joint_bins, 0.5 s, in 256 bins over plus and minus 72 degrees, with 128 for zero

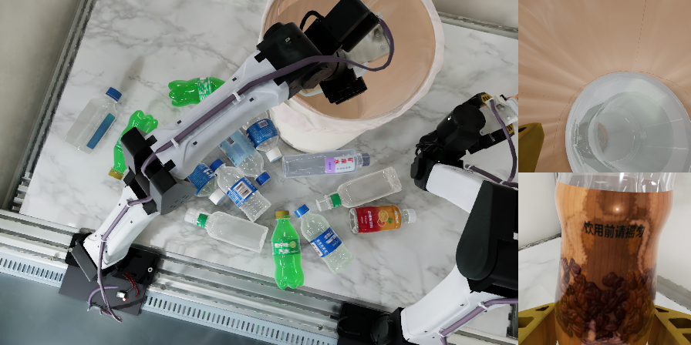R joints 1 126 58 54 48 7, 502 -433 75, 64 -75 -17, -75 -66 7, 53. L joints -37 142 147 -58 -1 15, 482 -74 162, 48 -37 -80, -76 -63 -16, 77. Camera 143 8 759, 16 4 -99, 24 -97 0

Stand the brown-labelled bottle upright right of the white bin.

128 129 128 129 128 128 230 128 123 128 128 128 128 215
